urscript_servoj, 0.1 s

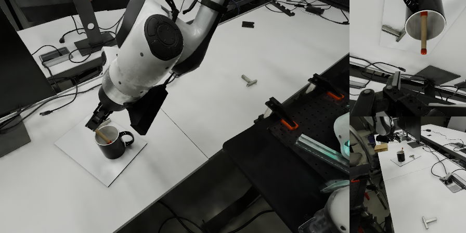R joints 6 53 42 -112 -130 151 110, 438 513 222, 49 40 -78, -63 78 0, 87. Camera 23 504 633, 55 -31 -77, -52 -85 -3
servoj([0.1001, 0.9236, 0.7382, -1.9557, -2.2626, 2.6423, 1.9139])
rq_move(0)

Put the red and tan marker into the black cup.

halt
